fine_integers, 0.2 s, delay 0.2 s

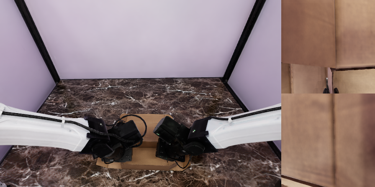R 201 -78 16, 31 30 -90, -10 -93 -34, 0. L 193 77 32, 36 -12 -92, -6 -99 11, 3. Camera -87 1 580, 76 0 -65, 0 -100 -1
20083,-7796,1594,-27703,2173,-4110,0,19262,7683,3164,29725,-525,5664,295

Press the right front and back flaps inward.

20178,-7688,705,-27741,2111,-4128,0,19255,7691,3149,29741,-542,5719,2178
